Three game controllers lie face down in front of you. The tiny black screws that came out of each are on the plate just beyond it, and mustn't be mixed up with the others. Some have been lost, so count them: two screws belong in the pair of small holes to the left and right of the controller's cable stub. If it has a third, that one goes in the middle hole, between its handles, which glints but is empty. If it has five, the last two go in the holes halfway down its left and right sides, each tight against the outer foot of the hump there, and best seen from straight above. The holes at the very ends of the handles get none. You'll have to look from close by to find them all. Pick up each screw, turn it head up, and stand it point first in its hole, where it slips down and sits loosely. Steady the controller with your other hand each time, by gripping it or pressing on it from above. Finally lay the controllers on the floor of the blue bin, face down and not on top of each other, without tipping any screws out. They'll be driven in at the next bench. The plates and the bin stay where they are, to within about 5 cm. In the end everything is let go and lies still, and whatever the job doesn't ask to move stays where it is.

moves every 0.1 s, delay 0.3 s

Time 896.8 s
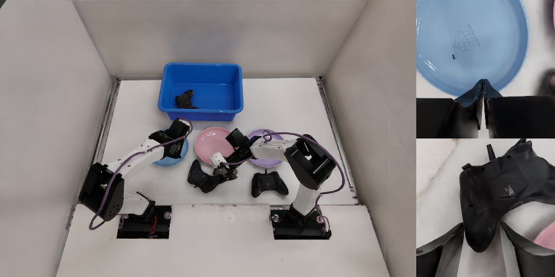C561 R507732333425549455449501586045 L461725360498586551594520472003

L551465489527562471500
L554462480527565468500
L557458469527566465500
L559454459527566462500
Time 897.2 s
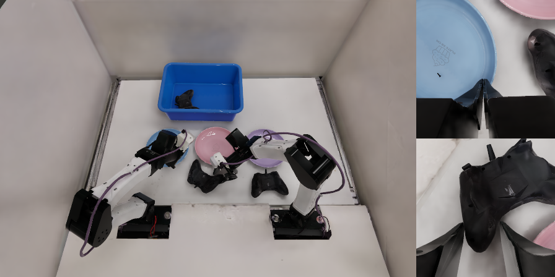C561 R507732333425549455449501586045 L466726354533580551572514431003

L558455450524563463500
L555458444521559464500
L547465454516548470500
L540472465513537475500
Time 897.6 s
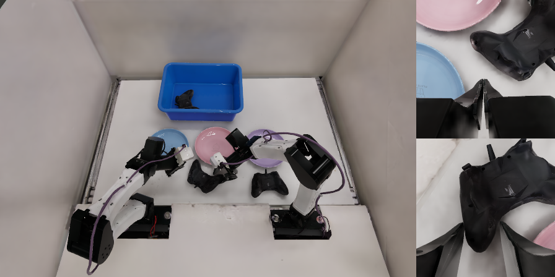C561 R507732333425549455449501586045 L475724343572563529530509405003

L533477481513526480500
L527482494513517483500
L524485503514511483500
L523485508515507483500
